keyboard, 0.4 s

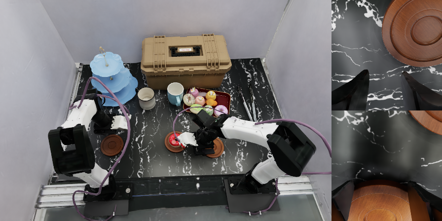R 140 909 343, -37 92 -10, -26 0 97, 58. L -298 863 417, 22 98 1, -9 3 -100, 35. Camera 934, -2 86 52, 100 2 0

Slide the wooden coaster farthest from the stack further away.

R> d31 w27 e10 L> d44 r16 w38 i1 q3 l7 x1
